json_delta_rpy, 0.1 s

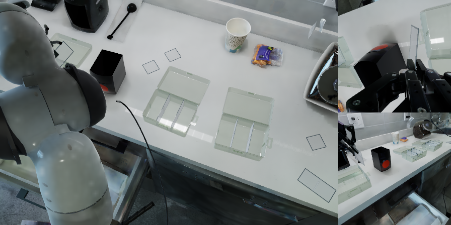R 572 271 176, -9 -43 -90, 52 75 -41, 5. Camera -1 -151 962, 45 4 -89, 9 -100 0

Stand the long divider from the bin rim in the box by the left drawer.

{"arm": {"position": {"x": 2.4, "y": 6.7, "z": -1.2}, "rotation": {"roll": 4.4, "pitch": -1.5, "yaw": -4.4}, "grip": 0.00}}
